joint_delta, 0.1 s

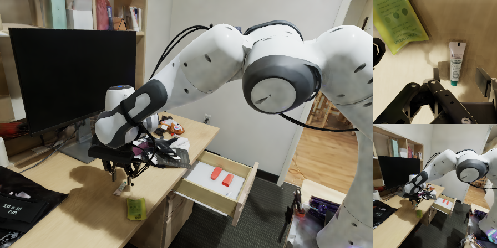R joints 33 56 -26 -86 30 134 64, 682 137 42, -1 0 -100, 93 36 -1, 52. Camera 183 597 597, 45 -79 -42, -83 -54 12

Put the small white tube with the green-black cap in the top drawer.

R500502500501501507501499
